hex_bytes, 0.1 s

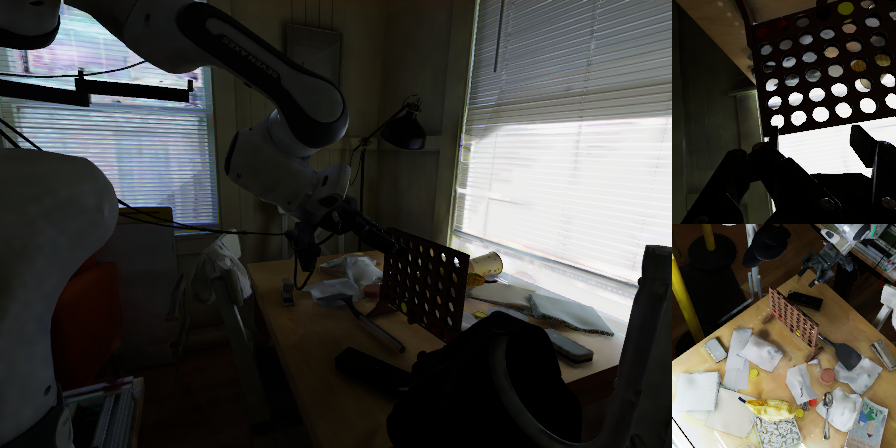R 118 174 619, 82 49 28, -24 -14 96, 70. Camera 431, 0 22 98, 100 -2 0

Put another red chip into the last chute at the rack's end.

done
